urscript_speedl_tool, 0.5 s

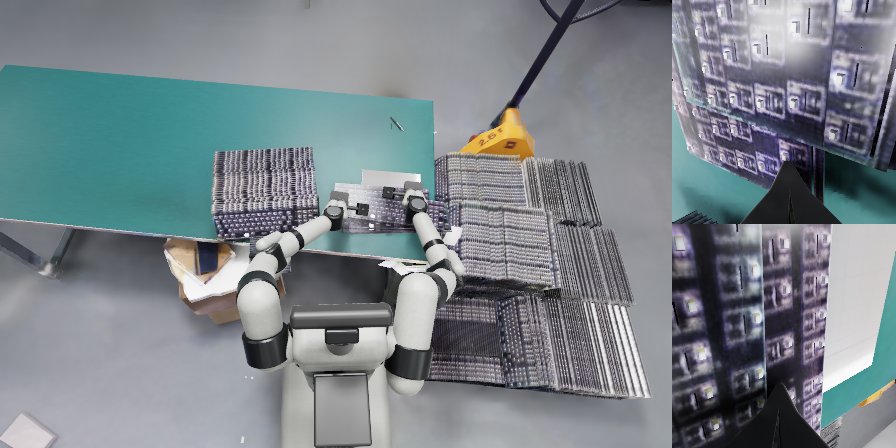R 302 1267 831, 9 83 55, 12 -56 82, 0. L 31 1267 783, 8 84 53, -14 54 -83, 0. Camera 1299, 1 87 49, 100 -1 0

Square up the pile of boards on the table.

speedl(in_tool([-0.021, -0.024, -0.015, 0.03, 0.03, -0.03]), a=5) # right
rq_move(254) # right
speedl(in_tool([0.028, 0.039, -0.022, -0.03, -0.03, -0.03]), a=5) # left
rq_move(255) # left
